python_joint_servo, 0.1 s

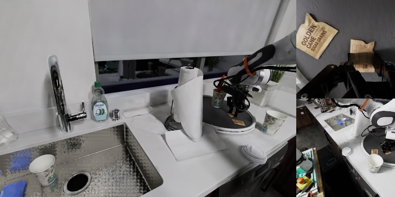R joints -5 41 -18 -91 15 131 66, 653 -241 31, 0 0 -100, 100 -9 0, 39. Camera 140 560 468, 83 -36 -42, -37 -93 5
arm.servo_j([-0.093, 0.722, -0.310, -1.587, 0.267, 2.281, 1.147])
arm.gripper.move(0.039)

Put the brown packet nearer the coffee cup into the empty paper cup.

arm.servo_j([-0.112, 0.657, -0.310, -1.601, 0.262, 2.216, 1.084])
arm.gripper.move(0.020)
